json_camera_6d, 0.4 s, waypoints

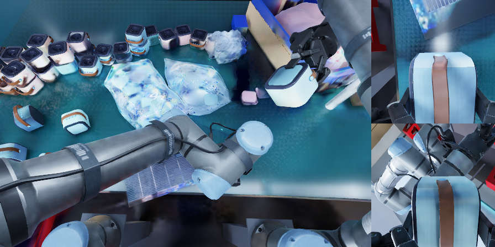R 279 -114 475, -65 74 -16, 64 65 40, 71. L 155 166 682, 1 45 89, 3 -89 45, 71. Camera 766, -1 -45 -89
{"right": {"position": [0.279, -0.114, 0.475], "rotation": [-0.406, -0.159, 0.900, 0.642, 0.651, 0.405], "gripper": 0.071}, "left": {"position": [0.155, 0.166, 0.682], "rotation": [-1.000, -0.023, 0.018, 0.029, -0.894, 0.446], "gripper": 0.071}}

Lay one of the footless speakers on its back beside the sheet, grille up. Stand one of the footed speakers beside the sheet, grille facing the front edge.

{"right": {"position": [0.279, -0.114, 0.475], "rotation": [-0.407, -0.158, 0.899, 0.642, 0.651, 0.405], "gripper": 0.045}, "left": {"position": [0.155, 0.172, 0.693], "rotation": [-1.000, -0.023, 0.017, 0.028, -0.895, 0.445], "gripper": 0.045}}
